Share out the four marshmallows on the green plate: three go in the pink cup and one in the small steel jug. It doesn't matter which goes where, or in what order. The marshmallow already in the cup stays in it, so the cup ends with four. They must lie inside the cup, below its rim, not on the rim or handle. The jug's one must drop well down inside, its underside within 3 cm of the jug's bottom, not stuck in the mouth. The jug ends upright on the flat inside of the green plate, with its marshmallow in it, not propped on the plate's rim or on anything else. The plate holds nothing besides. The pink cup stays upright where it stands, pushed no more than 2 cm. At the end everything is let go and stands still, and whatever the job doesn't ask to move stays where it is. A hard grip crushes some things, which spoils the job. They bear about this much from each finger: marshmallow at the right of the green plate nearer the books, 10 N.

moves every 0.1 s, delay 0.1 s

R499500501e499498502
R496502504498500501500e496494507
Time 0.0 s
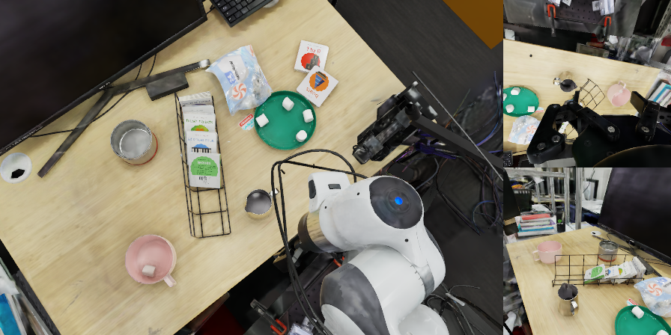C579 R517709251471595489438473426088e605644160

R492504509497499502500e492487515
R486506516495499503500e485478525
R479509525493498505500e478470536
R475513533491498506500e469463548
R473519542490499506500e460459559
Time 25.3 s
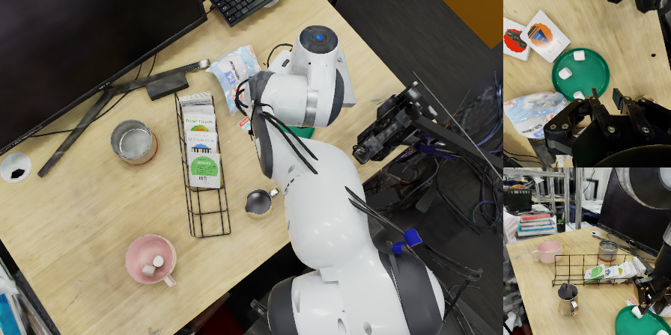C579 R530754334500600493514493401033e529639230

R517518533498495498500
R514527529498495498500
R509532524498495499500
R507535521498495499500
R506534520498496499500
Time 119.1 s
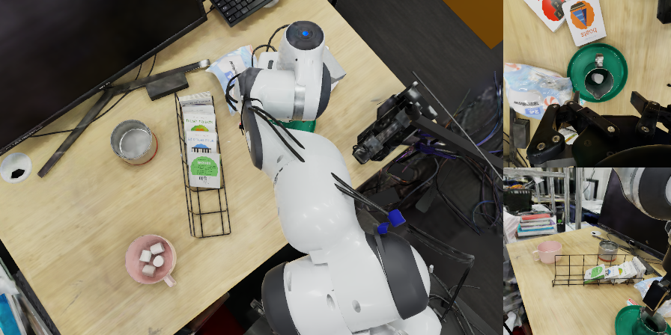C579 R523757342500600500554499416088e528642234

hold
hold
hold
hold
hold
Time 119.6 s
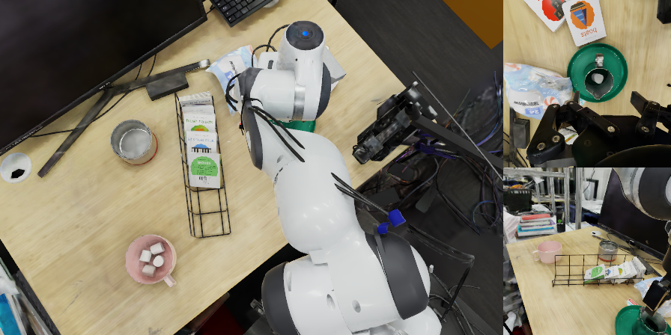C579 R523757342500600500554499416088e528642234

done
